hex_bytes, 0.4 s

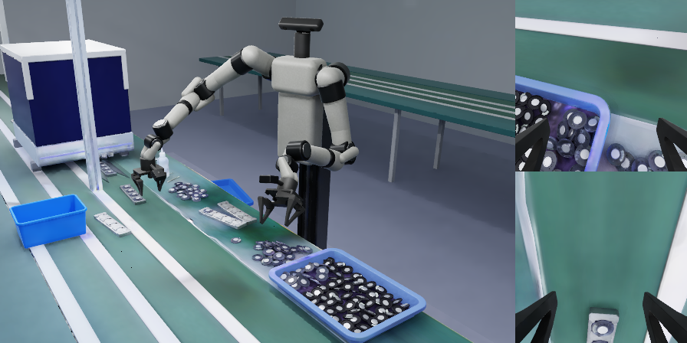R -415 738 1806, 1 100 -1, -81 0 -59, 72. L 50 640 1333, -34 67 -65, -77 20 61, 89. Base. Camera 825, 0 34 94, 100 0 0

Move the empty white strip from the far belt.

8008008008008008002EB8008008008008008000238F17B4829
